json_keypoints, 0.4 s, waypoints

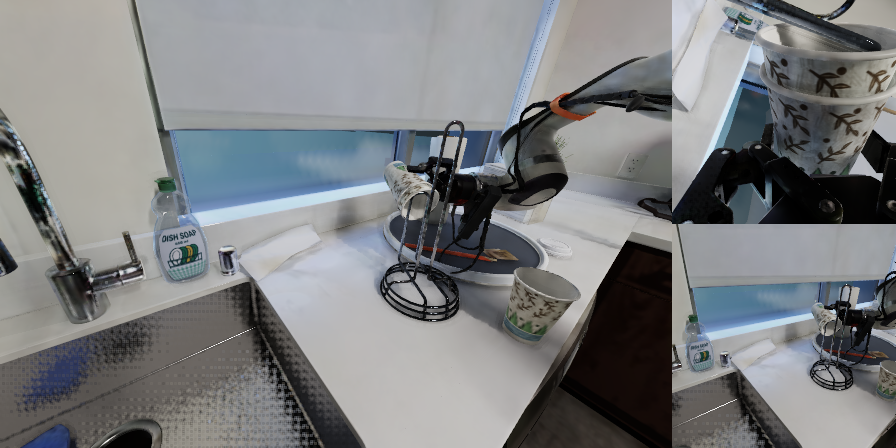R 698 138 209, 30 95 7, -34 3 94, 72. Camera 233 509 352, 84 -36 -41, -38 -92 5
{"arm": {"points": [662.0, 23.6, 200.2, 713.4, 136.2, 165.8, 682.5, 139.3, 252.1]}}

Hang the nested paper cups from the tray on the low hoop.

{"arm": {"points": [634.3, 25.3, 195.3, 695.1, 137.8, 183.1, 632.7, 141.3, 250.4]}}
